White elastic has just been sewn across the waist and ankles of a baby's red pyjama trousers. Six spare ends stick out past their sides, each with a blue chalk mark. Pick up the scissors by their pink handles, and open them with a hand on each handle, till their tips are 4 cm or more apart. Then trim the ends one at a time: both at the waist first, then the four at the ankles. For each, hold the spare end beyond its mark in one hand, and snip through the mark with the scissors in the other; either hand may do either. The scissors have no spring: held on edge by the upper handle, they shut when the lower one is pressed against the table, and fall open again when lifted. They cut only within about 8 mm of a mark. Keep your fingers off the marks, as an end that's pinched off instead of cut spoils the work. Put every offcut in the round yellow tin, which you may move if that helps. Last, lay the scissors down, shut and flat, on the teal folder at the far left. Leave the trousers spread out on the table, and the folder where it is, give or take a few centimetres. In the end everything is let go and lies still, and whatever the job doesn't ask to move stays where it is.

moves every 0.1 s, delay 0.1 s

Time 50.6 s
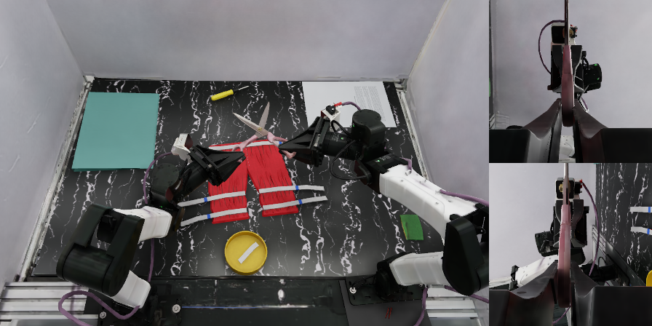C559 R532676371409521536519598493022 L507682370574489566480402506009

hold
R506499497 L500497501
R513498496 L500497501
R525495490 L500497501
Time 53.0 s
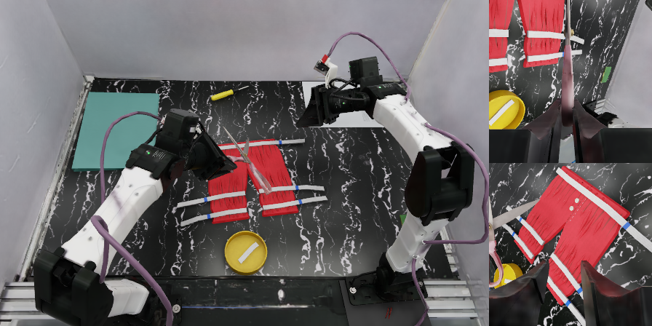C559 R547690403419552526554550568034 L501683362551570551568431526009

R507529511512479484500 L502501487487509520491
R507528510511478485500 L508500495489506517491
R507528508511477485500 L513498501490504516491
R507528507510476486500 L519502508491502514491
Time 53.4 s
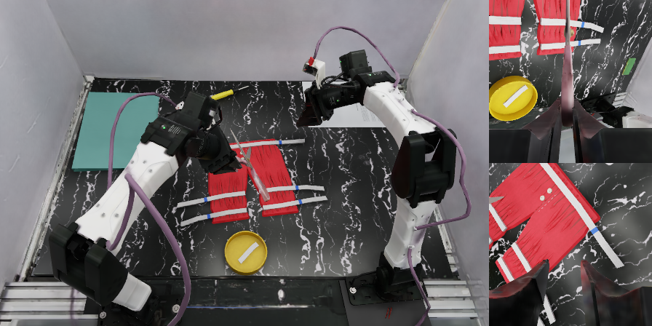C559 R549698412423561519543529586034 L505681363541582540581447526009

R508529504509476486500 L524505512492501513491
R508528500507476488500 L526512514493499512491
R507527497506476489500 L527515515494498511491
R506521493503481491500 L520514511495497508491
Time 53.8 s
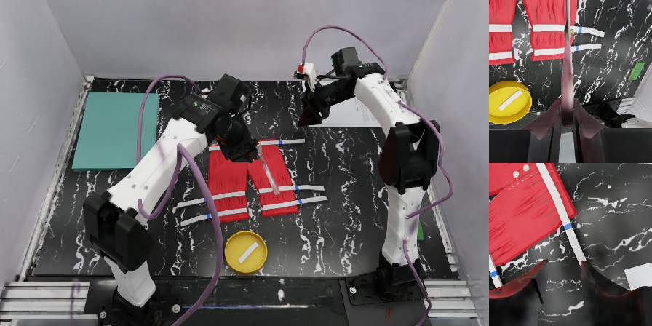C559 R550705417427567512528514595034 L514682368535586536586455525009

R505520490502481492500 L520516511495497507491
R504520489502481493500 L521518511496498506491
R503518490501483494500 L522517511497498506491
R503523490500484494500 L525523511498500505491
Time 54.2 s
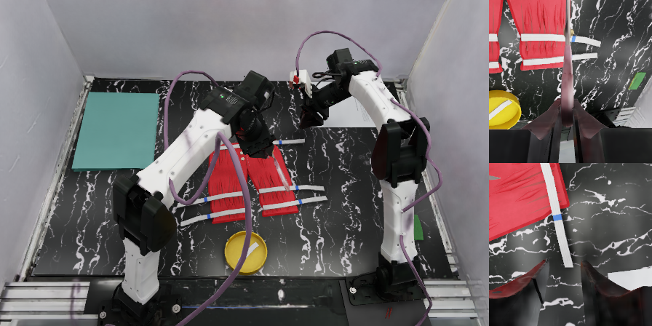C559 R551711420430572504509502600034 L524687375530589535587459527009

R503524489499485495500 L524525509498500505491
R502522489499486496500 L521523509499500504491
R502522488498489497500 L519519510
R501521487497492497500 L515515509500500502491
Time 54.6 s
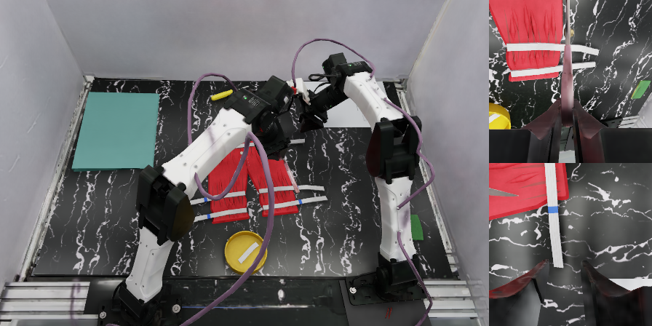C559 R552717420433574500497498600034 L531694377528590533589463526009

R501519487496495498500 L512512508
R500520486495496498500 L510509508501500501491
R500521487494497498500 L508509506
R500517488494498499500 L506506504
